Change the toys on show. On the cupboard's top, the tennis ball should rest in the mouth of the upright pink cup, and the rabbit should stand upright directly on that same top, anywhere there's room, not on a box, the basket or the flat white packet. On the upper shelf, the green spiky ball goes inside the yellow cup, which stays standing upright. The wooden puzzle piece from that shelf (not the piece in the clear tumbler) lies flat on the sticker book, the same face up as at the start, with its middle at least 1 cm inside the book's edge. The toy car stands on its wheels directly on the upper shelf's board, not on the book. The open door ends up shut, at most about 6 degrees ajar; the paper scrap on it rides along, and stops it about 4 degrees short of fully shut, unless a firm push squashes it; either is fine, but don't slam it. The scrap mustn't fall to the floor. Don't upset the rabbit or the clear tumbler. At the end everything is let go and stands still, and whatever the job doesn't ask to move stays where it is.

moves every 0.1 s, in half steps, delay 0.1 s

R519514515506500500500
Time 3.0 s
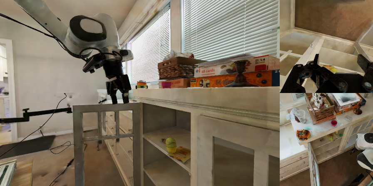C502 R482517359517599498437513577089e379410298

R537530533510500498500
R566554556518502495500
R585574571522502495500
R603590586524504493500
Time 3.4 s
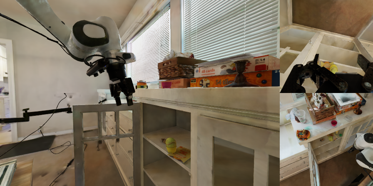C502 R487520364520598504438510578089e384409301

R617600598524504491500
R630608608524506487500
R636616613521506483500
R638620613521508479500
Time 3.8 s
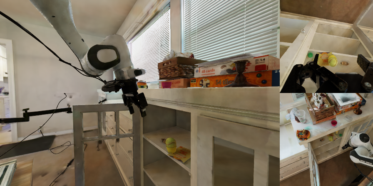C502 R501534377527595516441503581089e403410313

R640624615521510477500
R634622611519510475500
R630620612519510475500
R618612606519512475500
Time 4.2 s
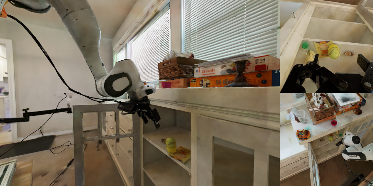C502 R519551392539589525444501583089e425420331

R611604598519512473500
R597586583515512475500
R585572571513512478500
R564544550509508484500
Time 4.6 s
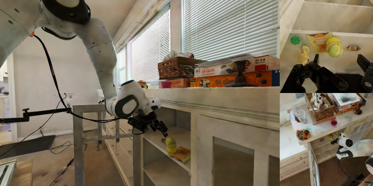C502 R531566404550581530449500586089e439436346

R545520532506506488500
R533502517504504494500
R524492509502504496500
R518490505
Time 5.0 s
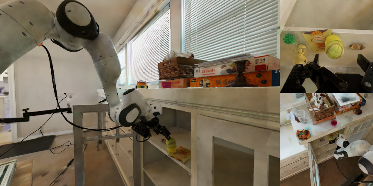C502 R536571408555578531450500587089e442444352

R512494504
R508498504
R504502504
R502504502
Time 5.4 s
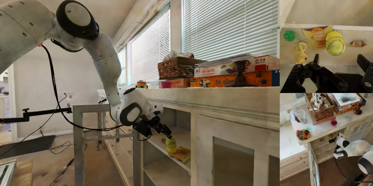C502 R538569409556577531451500587089e442445352

hold
hold
hold
hold
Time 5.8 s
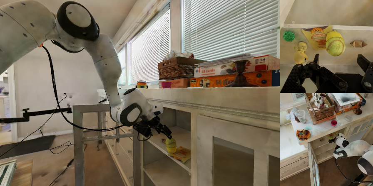C502 R538570409556577531451500587089e442445353

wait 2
R510516508
R523534515
R535554525
R547570530
R549568530
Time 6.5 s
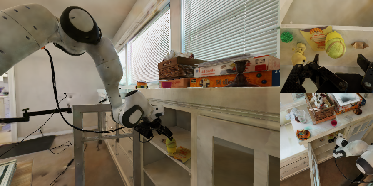C502 R540574411556577531451501587089e443449354

R547562526
R543550521
R537540519
R526524513
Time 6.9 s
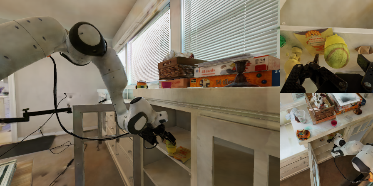C502 R546582414556577530451501587089e447458357

R518514509
R512506506
R506502502
R504502500
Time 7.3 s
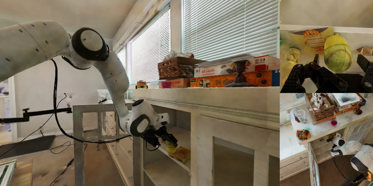C502 R548584416557577530451501587089e448462358

R504502498
hold
hold
hold
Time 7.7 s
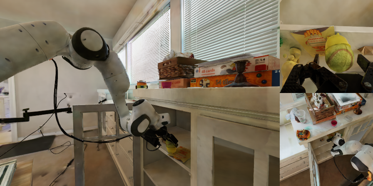C502 R549584415556577530452501588089e449462358

R498502504
R498502504500496500460
R498502502500496498460
R500500500500498498460
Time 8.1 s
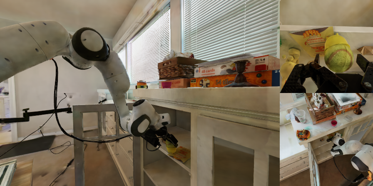C502 R548585416556577531452500588081e449462357

R502500498500498498460
R502498500500498498460
R500498500500498498460
R500498500500500498460
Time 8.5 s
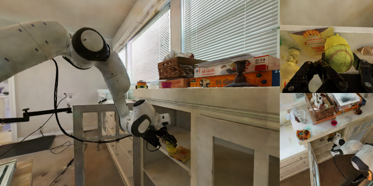C502 R549585416556577531451500587062e450462357

R500498500500500498460
hold
R500486500
R500474500
R498458498504500494490
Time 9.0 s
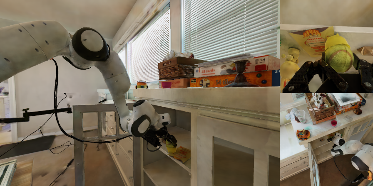C502 R549585416556577531451500587062e450462357

R498446498508500486490
R488444492506500490490
R475450483
R441446468502502500490
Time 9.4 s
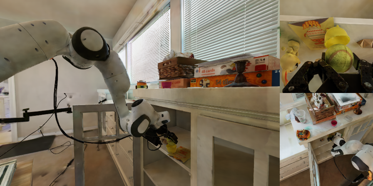C502 R550580417560572535450500587062e449461357

R410436457502502502490
R388410450502502508490
R378386448500500514490
R378354448499498518490
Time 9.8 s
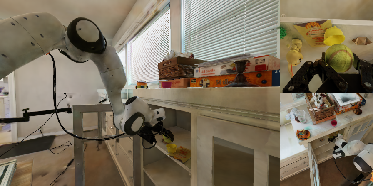C502 R543573414561570536450499587062e446453354

R380330446499496518490
R378318444495494520490
R378312440493492522490
R378310440493490520490
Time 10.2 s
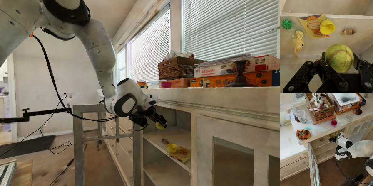C502 R532551411557573538448496586062e434433344

R380308440493490518490
R388314440492490514490
R394318442492490510490
R406328447494490508490
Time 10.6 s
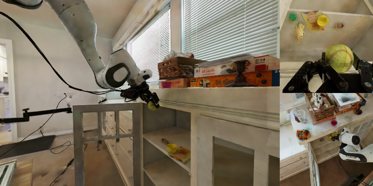C502 R521522407551577539444495583062e415415326

R416336451494490506490
R435350458496490506490
R447362468496490504490
R471378483496490504490
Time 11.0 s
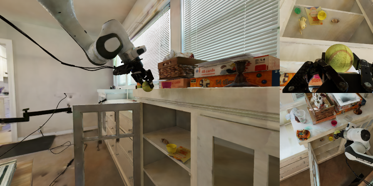C502 R513495402549577540439497579062e399409311

R496390496498492504490
R526412511498492504490
R549430522498494504490
R571454536498494504490
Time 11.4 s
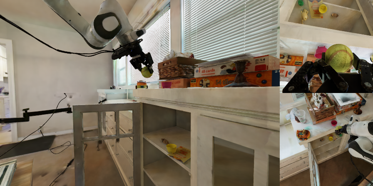C502 R514477402549577542436499577062e393409305

R590470547498496504490
R594490551498496506490
R592500553498498506490
R563506540498498506490
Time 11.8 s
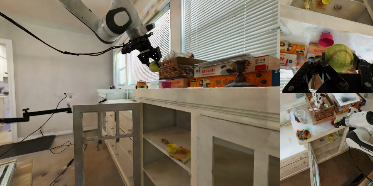C502 R526471406549576542434501575062e400409311

R535506527498500506490
R511502516500500506490
R498498508500500508490
R492498502500500508490
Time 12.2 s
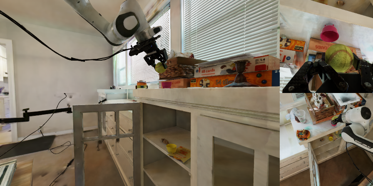C502 R533472410549576542433503575062e407411317

R492500500500500508490
R494500500
R494502500
hold
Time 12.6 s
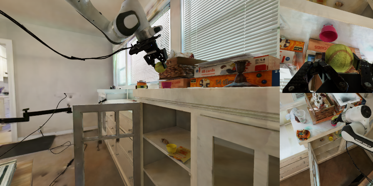C502 R533472410547578542433501575062e407411317

hold
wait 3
R516520501500502500490
R532538503500504500490
R548562504498506500490
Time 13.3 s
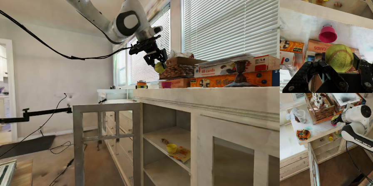C502 R533473410546578541434500575062e407411318

R564574508498508500490
R558570510500508498490
R548560512500506496490
R534548509
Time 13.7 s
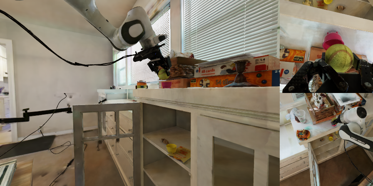C502 R538484410546580539436499577062e412413322

R524538505
R518520503
R514508502
R508506500
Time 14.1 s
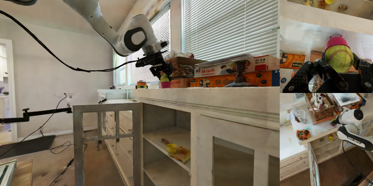C502 R541489411546580538437500577062e415414325

R508506500
R508504500
R506504500
R502504500
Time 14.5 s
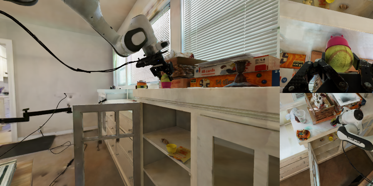C502 R542489411547579538437500578062e416414325

R500504500
R498504500500500500521
R496504498500500502521
R496504498500500502521
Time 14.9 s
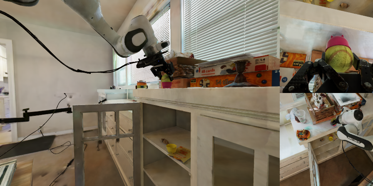C502 R542489411548579538437501578065e416415325

R496502498500500500514
R498498500500500500505
R498496500
R498494500
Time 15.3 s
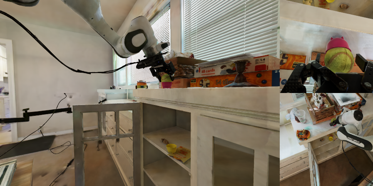C502 R542490411548579538437500578082e416415326

R498496500
R498496500
R498496500
R498496500
R498496500
R498496500
R498496498
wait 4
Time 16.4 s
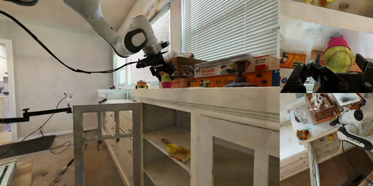C502 R542489411548579539437500578082e415414325

hold
R490486490
R479470483
R465450471
R453434462
R435452460502502504500
R423478463506502504500
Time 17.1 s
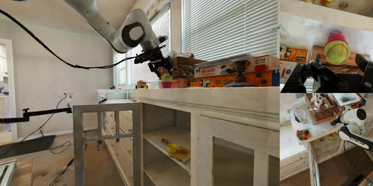C502 R539482409549578539436501577082e412413321

R411524471508504506500
R403556483510504506500
R408590497512506506495
R412612507514508504495
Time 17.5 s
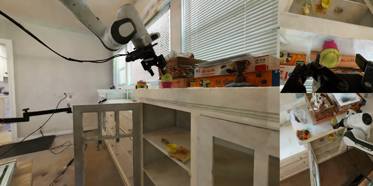C502 R527484405547578541437497577082e405410315

R423640517512512504500
R433658524512512504500
R449680534510514504500
R467698543508516502500
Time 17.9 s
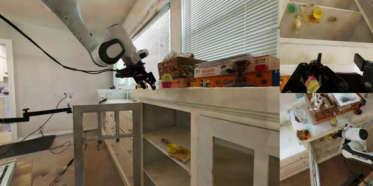C502 R515504408547576544440492579077e405411317

R488712548502516498500
R502722554502518496500
R520722555500518496500
R530718563500518494500
